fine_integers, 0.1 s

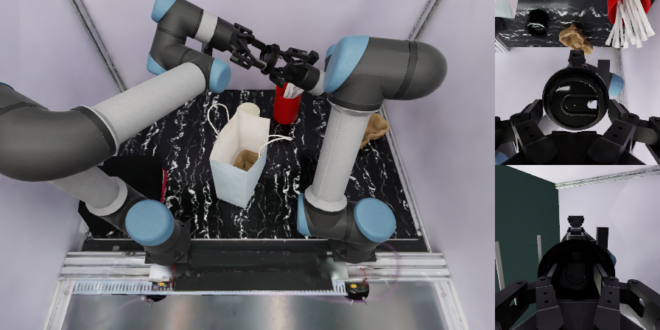R 417 -33 403, 0 87 50, 0 50 -87, 44. L 416 -7 419, 0 -87 -50, 100 0 0, 78. Camera -263 40 941, 52 0 -86, -1 -100 0
41748,-3334,40269,-10499,-19,17,4358,41594,-719,41939,15830,15793,-9155,7792

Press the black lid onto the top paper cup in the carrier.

41769,-3346,40285,-10503,-26,25,5208,41601,-927,41841,15805,15816,-9154,7804
